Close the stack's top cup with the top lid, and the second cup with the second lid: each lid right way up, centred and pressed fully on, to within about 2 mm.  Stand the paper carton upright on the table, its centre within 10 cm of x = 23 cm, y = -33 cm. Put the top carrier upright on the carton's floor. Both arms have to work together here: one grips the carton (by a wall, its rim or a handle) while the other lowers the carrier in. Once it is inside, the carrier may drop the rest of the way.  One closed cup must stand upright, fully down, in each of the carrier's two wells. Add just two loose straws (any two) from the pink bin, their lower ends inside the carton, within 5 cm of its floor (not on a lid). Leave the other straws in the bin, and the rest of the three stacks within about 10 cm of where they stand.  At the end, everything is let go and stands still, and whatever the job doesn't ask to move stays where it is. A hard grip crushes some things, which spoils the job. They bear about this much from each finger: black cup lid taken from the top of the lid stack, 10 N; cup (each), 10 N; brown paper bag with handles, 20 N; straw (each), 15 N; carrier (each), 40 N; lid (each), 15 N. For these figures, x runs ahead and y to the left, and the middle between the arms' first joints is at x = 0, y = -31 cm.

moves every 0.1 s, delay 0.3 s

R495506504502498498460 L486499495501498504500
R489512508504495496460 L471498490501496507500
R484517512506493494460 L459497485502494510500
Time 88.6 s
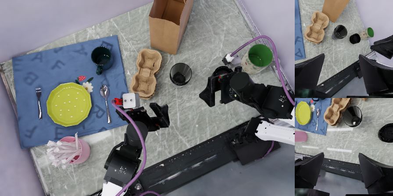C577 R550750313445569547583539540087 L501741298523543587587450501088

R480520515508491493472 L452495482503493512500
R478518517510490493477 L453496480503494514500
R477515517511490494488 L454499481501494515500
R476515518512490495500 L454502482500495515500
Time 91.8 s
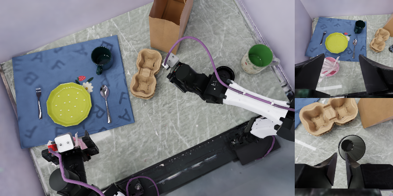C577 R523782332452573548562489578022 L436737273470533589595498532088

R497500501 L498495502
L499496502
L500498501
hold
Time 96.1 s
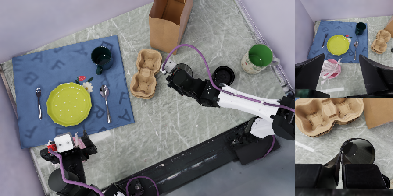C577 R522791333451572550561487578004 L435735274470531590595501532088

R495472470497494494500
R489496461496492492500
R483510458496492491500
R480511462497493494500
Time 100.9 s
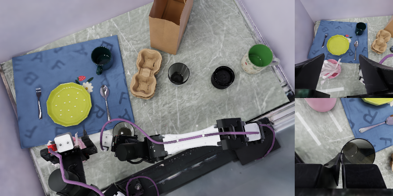C577 R468801270433572519514488598004 L435735274470531590595501532088

R502502499
R501502500
R502502500
R502501500
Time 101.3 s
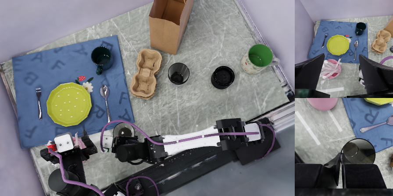C577 R468802270433572518513487598004 L435735274470531590595501532088

R502501500
R502501500
R502501500
R502501500
R502501501
R502501500500500499518
R502501500500500499518
R501501500500500499515
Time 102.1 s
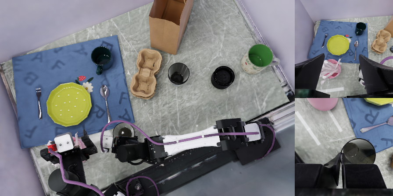C577 R468802270432571518513487598004 L435735274470531590595501532088

hold
R498498500
R498497500
R497497500
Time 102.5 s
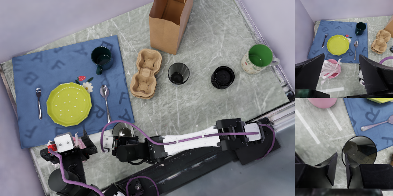C577 R469803270434573518512487598021 L435735274470531590595501532088

R497497500
R498497500
R498478501
R499459501499501501500
R510453509499503501500
R522456517498506501500
R535468523498508499500
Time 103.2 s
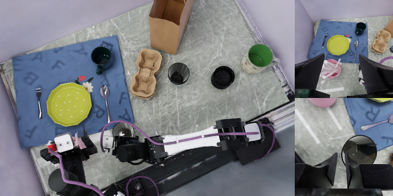C577 R469803270434573518512486598021 L435735274470531590595501532088

R543472528497510499500
R543475532497511501500
R545480534497512502500
R533484526497509502500
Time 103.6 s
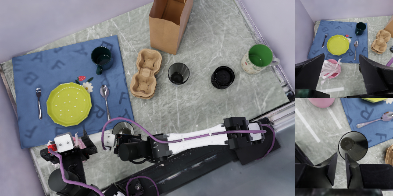C577 R473795271436574519514487598021 L435735274470531590595501532088

R532485525497509503500
R531486525497510503500
R540489528497511502500
R529485523497509504500
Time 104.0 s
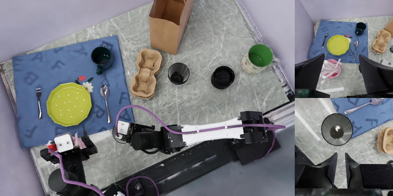C577 R485792280439576523522489597021 L435735274470531590595501532088

R530483523497509504500
R532486524497509503500
R540491527497510502500
R533491523498509502500
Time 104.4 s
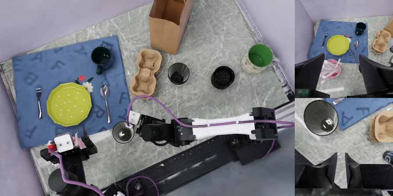C577 R495791287442577526530490595021 L435735274470531590595501532088

R534490522497509502500
R534491522497509501500
R542495526497510500500
R535494522497508500500
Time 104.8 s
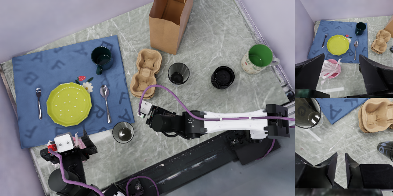C577 R504790294444577529538492592021 L435735274470531590595501532088

R535494521497508501500
R536495520497508500500
R543498524497509499500
R536497520498507499500
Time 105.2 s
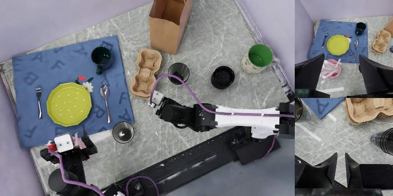C577 R514788301447578532545494589021 L435735274470531590595501532088

R535496519498507500500
R536498519497506499500
R543500523497507498500
R536499519498506498500
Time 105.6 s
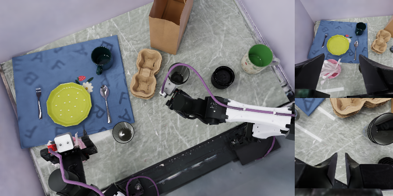C577 R523788308450579535553496585021 L435735274470531590595501532088

R536499517498505498500
R537501517498504498500
R543503521497505498500
R537502517498505498500
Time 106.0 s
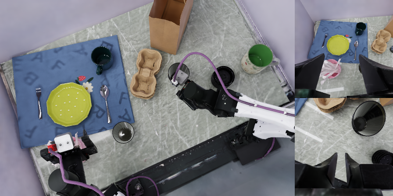C577 R532787315453580537560498580021 L435735274470531590595501532088

R535502515499503498500
R535504515498503498500
R542507519497504497500
R533504515498503498500
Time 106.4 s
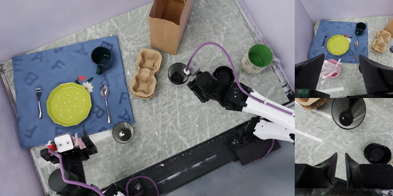C577 R543787322457581540567499574021 L435735274470531590595501532088

R531505512498501498500
R531507512498501499500
R533509513498502499500
R538510517498503498500
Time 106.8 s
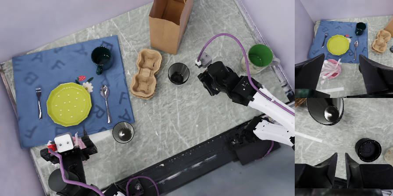C577 R553788329461583541573500569021 L435735274470531590595501532088

R536510516498502499500
R532510515
R534513516498501499500
R531514516498500499500
